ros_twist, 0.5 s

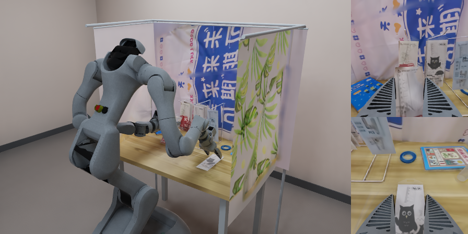R 489 -207 28, 63 7 -77, 10 -100 0, 78. L 480 117 173, 98 7 -18, 7 -100 -2, 72. Camera -992 -1146 915, 72 61 -34, 65 -76 0

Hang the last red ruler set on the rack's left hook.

right_twist: {linear: {x: 0.000, y: 0.000, z: 0.000}, angular: {x: 0.00, y: 0.00, z: 0.00}}
right_gripper: {position: 0.079}
left_twist: {linear: {x: 0.030, y: 0.016, z: 0.127}, angular: {x: 0.04, y: -0.72, z: 0.03}}
left_gripper: {position: 0.068}
